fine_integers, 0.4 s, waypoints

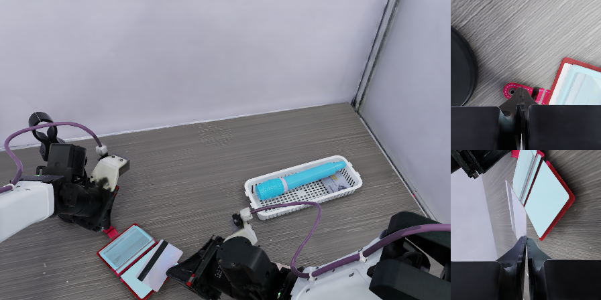R 277 30 77, 69 58 -43, -16 -46 -88, 1. L 448 168 24, 40 -34 -85, -62 -79 2, 0. Camera -41 5 741, 67 -14 -73, -20 -98 1
27734,2960,7730,-19867,6396,-6995,52,44835,16807,2440,26916,-9186,7578,0

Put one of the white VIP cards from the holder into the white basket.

29091,-380,8730,-19904,7804,-6695,0,44483,17084,1840,27409,-8859,6942,0
